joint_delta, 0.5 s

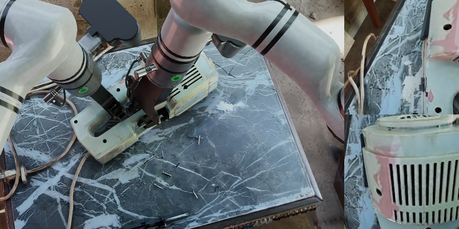R joints 86 92 -110 -43 -97 -92 292, 419 -6 63, 1 31 -95, -95 -30 -11, 24. L joints -90 -95 113 35 105 88 -152, 462 35 34, 11 -18 -98, -89 -45 -2, 41. Camera 119 21 790, 36 -10 -93, -26 -96 0

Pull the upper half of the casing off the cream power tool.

R500503497505498501497476 L502495501496502495503473
